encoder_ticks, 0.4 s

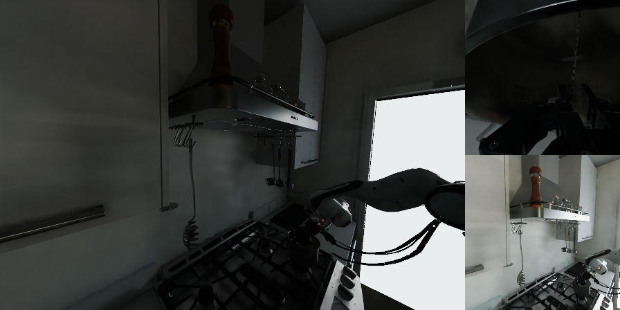R joints -28 9 16 -122 55 132 -110, 614 -20 127, 35 56 -75, -85 52 0, 19. Camera 94 637 677, 89 -45 -9, -45 -89 2
1726,2149,2225,656,2669,3553,794,19

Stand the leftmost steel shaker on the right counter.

1728,2152,2220,663,2662,3550,800,19
